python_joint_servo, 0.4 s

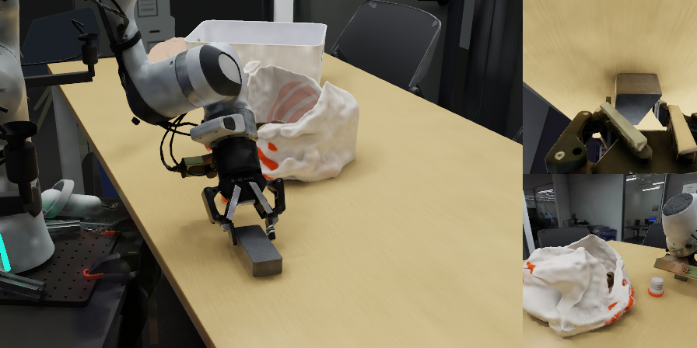R joints 22 4 -18 -151 -74 140 141, 434 -69 24, 21 -61 -77, 94 33 -1, 63. Camera 471 -1087 591, -2 92 -40, 100 2 0
arm.servo_j([0.392, 0.077, -0.315, -2.629, -1.294, 2.445, 2.459])
arm.gripper.move(0.063)

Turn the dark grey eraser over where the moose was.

arm.servo_j([0.414, -0.071, -0.281, -2.664, -1.178, 2.362, 2.329])
arm.gripper.move(0.072)
